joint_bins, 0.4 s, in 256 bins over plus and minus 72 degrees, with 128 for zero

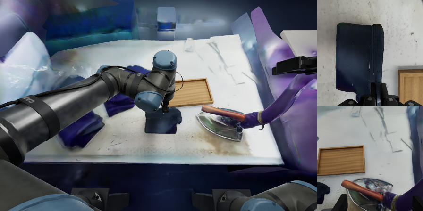R joints -73 -53 -111 -78 84 14, 371 -358 438, 50 2 -87, 2 -100 -1, 88. L joints -112 -102 -110 -57 88 -115, 429 -18 112, 0 0 -100, 100 5 0, 9. Camera 84 -2 771, 47 1 -88, 1 -100 -1

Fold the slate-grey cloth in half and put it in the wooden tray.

128 128 128 128 128 128 255 124 113 159 113 128 116 0
